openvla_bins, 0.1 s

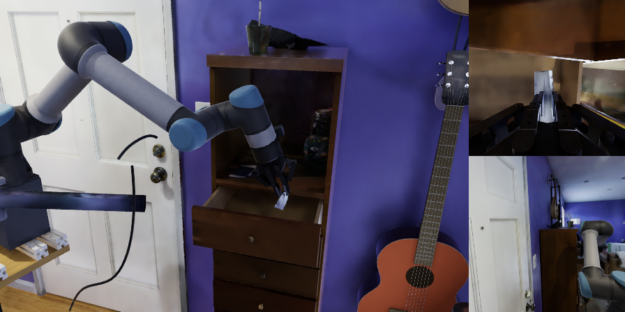R 132 92 1049, 37 85 38, 91 -24 -35, 13. Camera 493, 0 -94 -35

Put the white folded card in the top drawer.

128 140 132 128 129 128 1
